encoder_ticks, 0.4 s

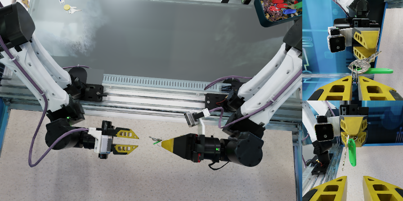R joints 28 68 18 49 -62 -1, 175 -42 202, 0 100 -1, 100 0 -2, 15. L joints -28 63 23 41 62 88, 176 42 234, 0 -100 -1, -2 1 -100, 5. Camera 168 4 752, -20 -2 -98, -8 100 0
2369,2826,2249,2608,1348,2040,15,1729,2766,2304,2511,2756,3054,5

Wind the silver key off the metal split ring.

2400,2846,2233,2669,1370,2070,14,1718,2766,2304,2512,2736,3055,0
